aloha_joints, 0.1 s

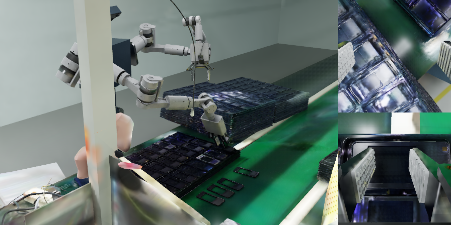R joints -25 74 32 -56 87 54 -34, 593 -46 64, 17 49 -85, 95 -33 0, 36. L joints 10 67 -61 -108 -86 111 -27, 413 197 302, 15 -31 -94, -90 -43 -1, 79. Camera 936 -1739 849, -32 88 -34, 94 34 0
[0.171, 1.161, -1.065, -1.890, -1.507, 1.933, -0.467, 0.99, -0.436, 1.284, 0.563, -0.971, 1.516, 0.946, -0.588, 0.44]

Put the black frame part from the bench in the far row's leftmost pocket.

[0.174, 1.158, -1.065, -1.889, -1.507, 1.933, -0.466, 1.00, -0.436, 1.291, 0.563, -0.964, 1.514, 0.943, -0.589, 0.60]
